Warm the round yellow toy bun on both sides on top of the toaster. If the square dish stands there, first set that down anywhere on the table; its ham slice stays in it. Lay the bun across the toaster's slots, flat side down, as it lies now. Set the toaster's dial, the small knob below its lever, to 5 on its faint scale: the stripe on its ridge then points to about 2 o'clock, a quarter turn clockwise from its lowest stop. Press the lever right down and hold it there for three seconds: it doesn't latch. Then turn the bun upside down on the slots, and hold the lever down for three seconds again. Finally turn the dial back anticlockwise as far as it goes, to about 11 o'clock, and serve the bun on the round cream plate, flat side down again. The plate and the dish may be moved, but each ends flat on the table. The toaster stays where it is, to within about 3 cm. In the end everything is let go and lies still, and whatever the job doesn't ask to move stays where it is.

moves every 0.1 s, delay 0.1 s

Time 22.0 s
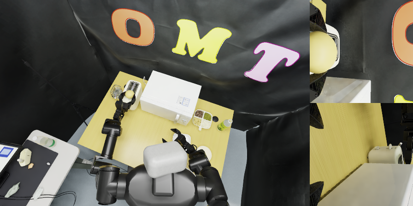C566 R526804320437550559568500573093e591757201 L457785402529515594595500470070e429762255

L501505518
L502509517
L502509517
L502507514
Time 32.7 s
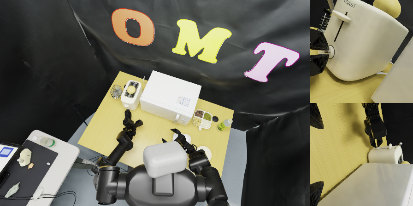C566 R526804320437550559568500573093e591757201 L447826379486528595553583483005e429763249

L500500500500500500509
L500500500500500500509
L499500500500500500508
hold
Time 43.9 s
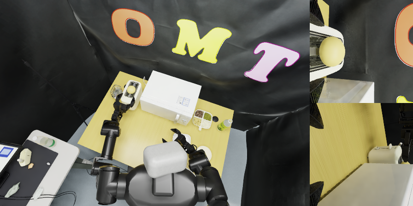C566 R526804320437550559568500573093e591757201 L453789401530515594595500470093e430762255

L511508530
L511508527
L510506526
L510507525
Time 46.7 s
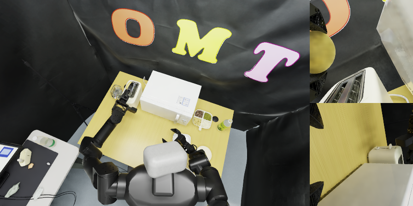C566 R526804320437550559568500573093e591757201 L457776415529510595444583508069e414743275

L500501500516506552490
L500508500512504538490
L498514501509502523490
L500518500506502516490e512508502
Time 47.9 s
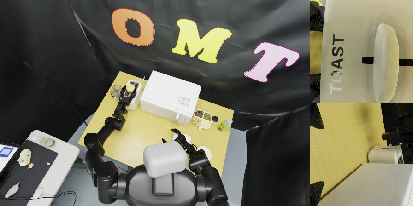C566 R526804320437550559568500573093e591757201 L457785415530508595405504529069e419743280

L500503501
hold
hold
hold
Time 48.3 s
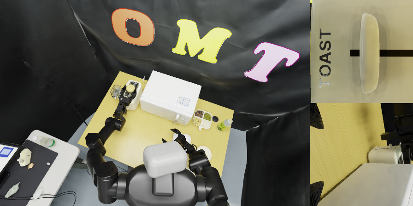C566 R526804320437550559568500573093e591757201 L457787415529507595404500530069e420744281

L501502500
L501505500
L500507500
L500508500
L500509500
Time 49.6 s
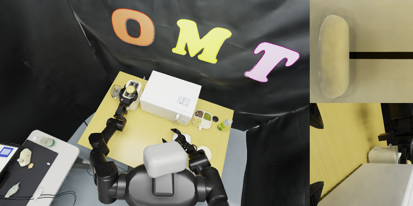C566 R526804320437550559568500573093e591757201 L458790415530507595404500530093e423745281

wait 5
L495499486496500501500
L491498472492500502500
L489497463491501503500
L497497474495502502500
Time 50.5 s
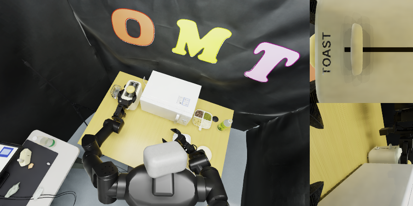C566 R526804320437550559568500573093e591757201 L454790408528514595404500528093e413741276

L497498474495501502481
L494500469493500502481
L492500465492501502484
L492500465492501502470
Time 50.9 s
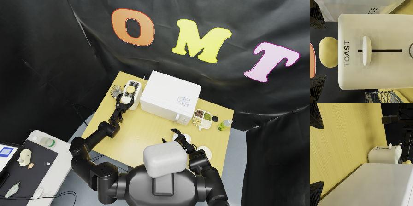C566 R526804320437550559568500573093e591757201 L451790397528524593404500529079e400734269

L492500464492501502476
L493500467493501502481
L493506469492501502471
L493512470490500503476
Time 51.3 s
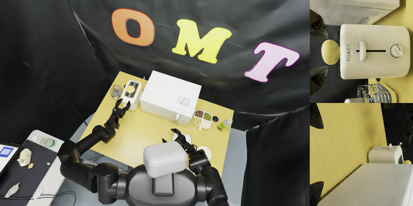C566 R526804320437550559568500573093e591757201 L447790384528534590404500529051e391726262

L496522482490500503464
L502529496491501503475
L504532503493500502480
L503531504495500501490
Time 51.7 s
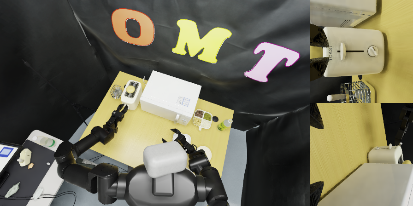C566 R526804320437550559568500573093e591757201 L446800378526547584404499529015e390724261

L503520501
L501517500e507513500
L501519500e508515499
L501523497
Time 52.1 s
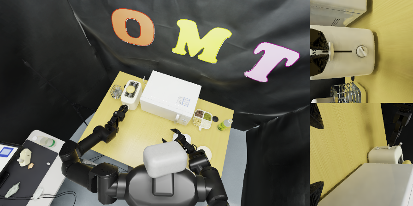C566 R526804320437550559568500573093e591757201 L446809380526549583405500530005e393729263

L501514498
L501512498
L501513498
L501514497
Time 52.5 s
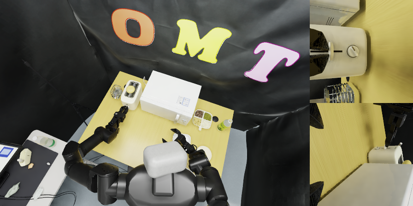C566 R526804320437550559568500573093e591757201 L446812380525549583404500529005e395732263

L501512497
L501511497
L501511497
L501512497
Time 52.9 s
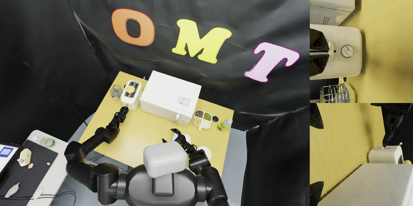C566 R526804320437550559568500573093e591757201 L446815380525549583404500529005e396733263

L501510497
L501507497
L502505497
L502504497
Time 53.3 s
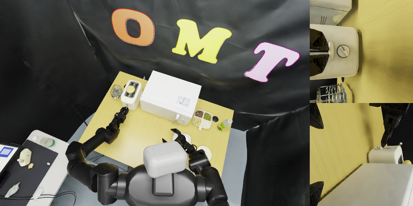C566 R526804320437550559568500573093e591757201 L446817380525549583404500529005e397734263

L502504497
L501504497
L501504497
L501503497
L501503498
L501503498
L501503498
L501503498
L501503498
L501503498
L501503498
L501503498
L501503498
L501503498
L501503498
L501503498
L501503498
L501503498
L501503498
L501503498
L501503498
L501503498
L501503498
L501503498
L501503498
L501503498
L501503498
L501503498
L501503498
L501503498
L501503498
L501503498
L501503498
L501503498
L501503498
L501503498
L501503498
L501488497
L501474497
L498464499501500502500
L496460502502500503500
L495474495502500508517
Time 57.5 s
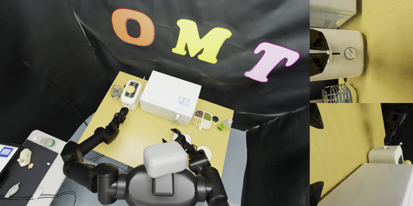C566 R526804320437550559568500573093e591757201 L446809376524553581405498530005e393729261

L493485489503499513517
L497498490504500516514
L500504496505500518506
L502508501506500518500
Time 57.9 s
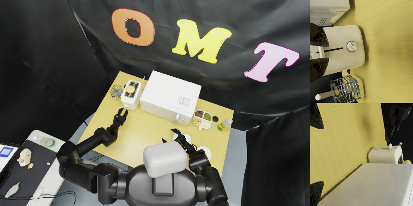C566 R526804320437550559568500573093e591757201 L443809372513554583407478529021e391726261

L506508504507501517500
L503510505507500517500
L502511505507500517500
L503511504507500517500
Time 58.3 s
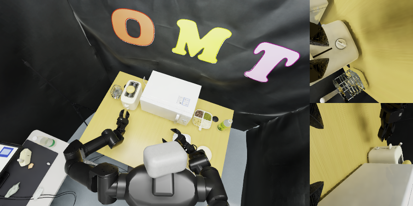C566 R526804320437550559568500573093e591757201 L444816371498547588418448526022e397733264

L502511504507500517500
L503510505506500516500
L502509506505500515500
L502504506505500510500e515514503
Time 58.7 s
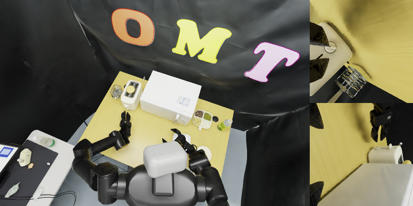C566 R526804320437550559568500573093e591757201 L444822371488540591432430522022e403739267

L502502507504500507500e513512502
L500502508503499506500
L501500509504499505500
L501499509504500505500
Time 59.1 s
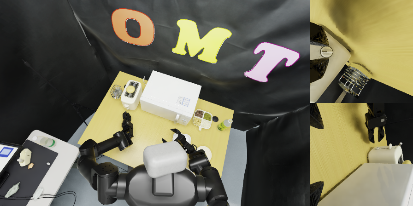C566 R526804320437550559568500573093e591757201 L445825372484534593442421519022e409744269

L500500508503500505500
L500500509503499505500
L501497508503499503500
L501495507
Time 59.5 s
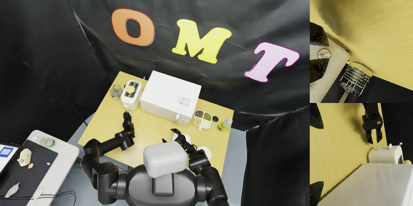C566 R526804320437550559568500573093e591757201 L445827373482531593447417517022e413746270

L499494506
L499493506
L500493506
L499493506
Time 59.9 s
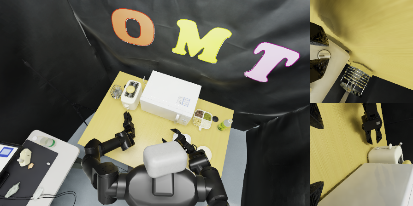C566 R526804320437550559568500573093e591757201 L445828373481531593448417517022e414747270

L499495504
L499496503
L499498502
hold
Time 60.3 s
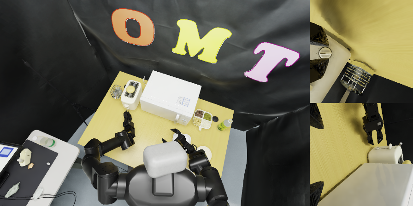C566 R526804320437550559568500573093e591757201 L445826374481530594447417516022e414747270

hold
hold
L501500504
L502500508
L504499511500501501492
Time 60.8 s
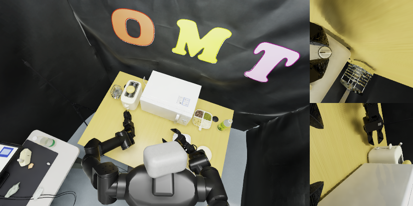C566 R526804320437550559568500573093e591757201 L445826375481530594447417516022e414747271

L504499512500501501492
L502500507500500501487
L501501502500500500491
L501501500500500500495
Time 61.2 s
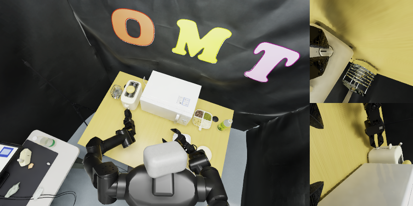C566 R526804320437550559568500573093e591757201 L446826379481529594448416516008e416747273

hold
hold
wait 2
L500500500497500492500
L500500500495500484500
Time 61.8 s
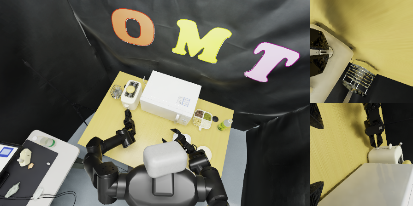C566 R526804320437550559568500573093e591757201 L446826379482530594446417517006e415747272

L499499500494500481500
L499499500494500481500
L500499500494500481500
L500499500494500481500
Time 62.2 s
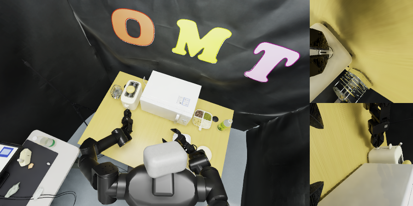C566 R526804320437550559568500573093e591757201 L446826379491542590427436523006e409743270

L500498500494500481500
L499498500495500481500
L500499500495500481500
L499499500494500481500
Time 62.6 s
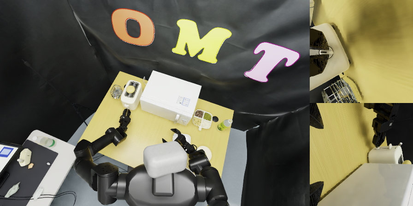C566 R526804320437550559568500573093e591757201 L446826379504550587412460527006e404740267

L499499500494500481500
L499499500494500481500
L499500500495500481500
L499500500495500481500
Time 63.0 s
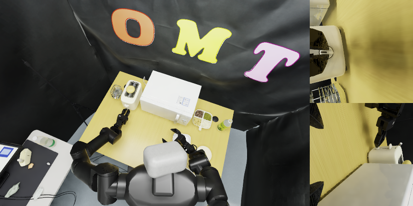C566 R526804320437550559568500573093e591757201 L446826379519554582405488529006e401739265

L499500500494500481500
L499500500494500482500
L499500500494500482500
L499500500494500481500
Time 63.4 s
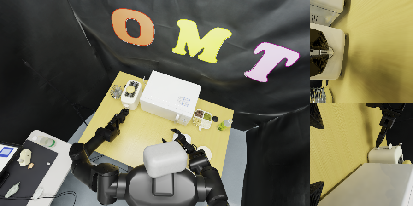C566 R526804320437550559568500573093e591757201 L446826379534554577406517529006e401739264

L499500500494500481500
L499500500495499481500
L500501500495499481500
L500501500494500481500
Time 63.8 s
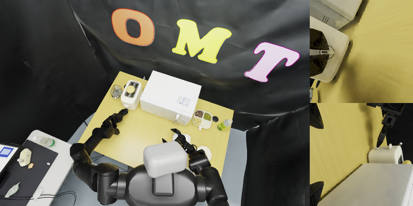C566 R526804320437550559568500573093e591757201 L446826379548549573414544527006e403740265

L500501500494500481500
L500501500494500481500
L500501501496500489509
L500501501499500497509
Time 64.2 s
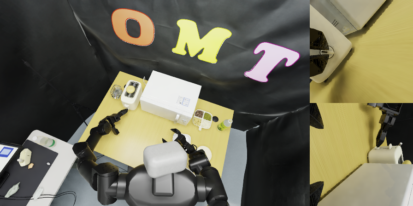C566 R526804320437550559568500573093e591757201 L446826379559541569429566522007e407743268

L500500500500500500507
hold
hold
hold
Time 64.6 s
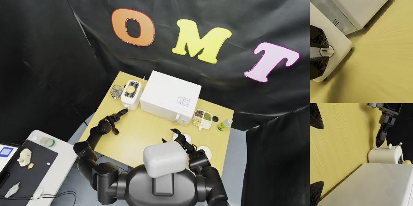C566 R526804320437550559568500573093e591757201 L446826379560541569429567522014e408743269

hold
L499498494501500503500
L497496488502500507500
L496491485504500512508
L498486487505501515508
L500480488506501517513
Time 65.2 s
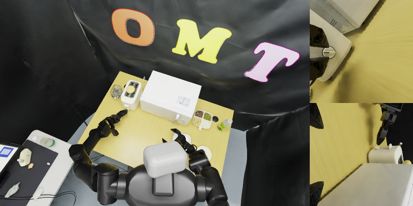C566 R526804320437550559568500573093e591757201 L445824376554545571421556524018e401739263

L500478489506500517510
L502472491508499515523
L502466494510499514519
L502461497512498513532
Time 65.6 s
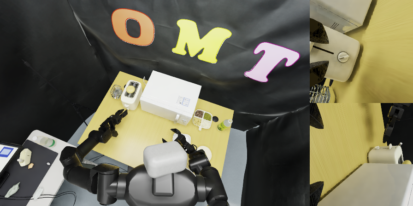C566 R526804320437550559568500573093e591757201 L444813373541548577410533527036e393732257

L501458499513497513524e489488486
L504459503513498511534e493493490
L504459509514498510524
L508462524514500508527
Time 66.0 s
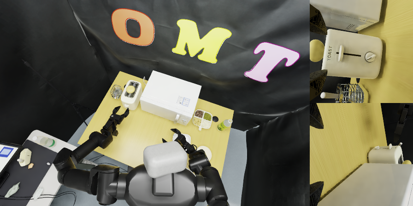C566 R526804320437550559568500573093e591757201 L444797374530539587405511528071e389728253

L513467536514502505517
L507480527509500502510
L501494510503499501500
L498501501
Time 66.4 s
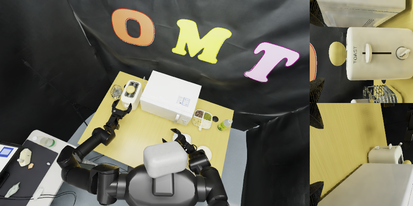C566 R526804320437550559568500573093e591757201 L448786383529528592405500530092e392731256

hold
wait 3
L503502515502500497500
L508503529505499494500
L510503535506498492500
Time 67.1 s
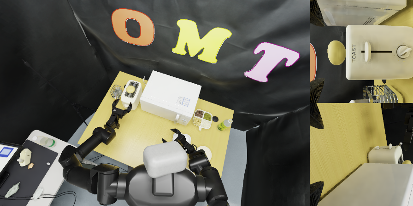C566 R526804320437550559568500573093e591757201 L448787387529525592404501530093e394734258

L509503535505499493500
L508503536505499494500
L506501530504498495500
L507503529503499497500
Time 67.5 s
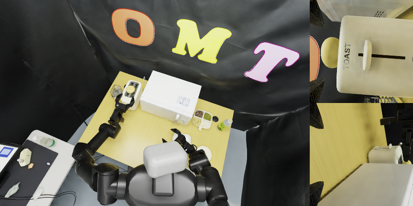C566 R526804320437550559568500573093e591757201 L453789400530516594405508529093e407743266

L508503532502499498500
L508501533
L509500531
L504500519501500500460
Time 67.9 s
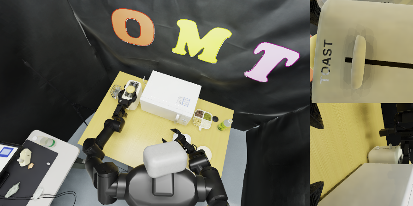C566 R526804320437550559568500573093e591757201 L456791412529514595405510528093e418747274

L501499507501500500460
L498500501500500500460
L500499500500500500460
L500499500500500500460
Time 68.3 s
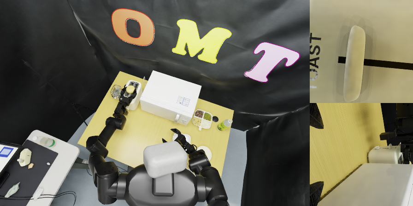C566 R526804320437550559568500573093e591757201 L457791415529513595405510528070e422747278

L500499500500500500460
L499500500500500500460
L498490496500500498490
L497480491499499496490
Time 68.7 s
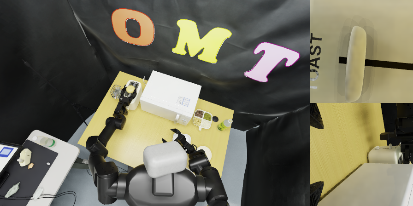C566 R526804320437550559568500573093e591757201 L457790415529513595405510528070e420746277

L493475480498498491490
L492475470497499487490
L492484471496500489490
L494490479497500493490
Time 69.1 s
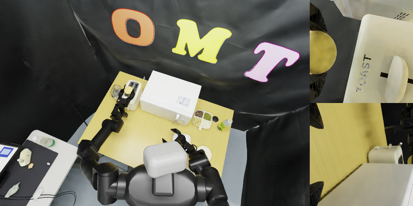C566 R526804320437550559568500573093e591757201 L454781407529513595406524525070e410744269

L497493485499499495490
L498495488499499496490
L498495491499500496490
L497495493499500497490
